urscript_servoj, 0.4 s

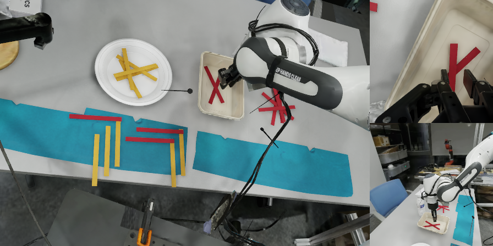R joints -41 62 46 -96 -58 130 -8, 644 -1 67, -4 -1 -100, -64 77 2, 27. Camera 53 246 865, 45 -17 -88, 27 -91 31
servoj([-0.7104, 1.0867, 0.8092, -1.6795, -1.0068, 2.2613, -0.1426])
rq_move(177)

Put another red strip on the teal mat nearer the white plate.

servoj([-0.7051, 1.1281, 0.7669, -1.6985, -1.0701, 2.3528, -0.0971])
rq_move(179)
